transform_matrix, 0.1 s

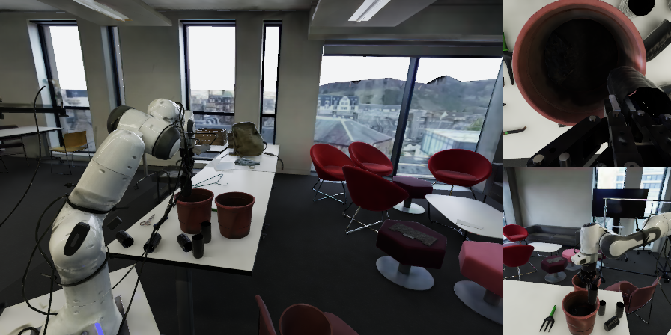R 480 457 315, 0 -1 -100, -73 -69 1, 6. Camera 38 -740 735, 56 78 -28, 82 -57 3
matrix: 0.688 -0.725 -0.003 0.480 -0.725 -0.688 -0.014 0.457 0.008 0.012 -1.000 0.315; gripper: 0.006

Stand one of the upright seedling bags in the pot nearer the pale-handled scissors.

matrix: 0.720 -0.694 -0.007 0.492 -0.694 -0.720 -0.004 0.456 -0.002 0.007 -1.000 0.313; gripper: 0.001
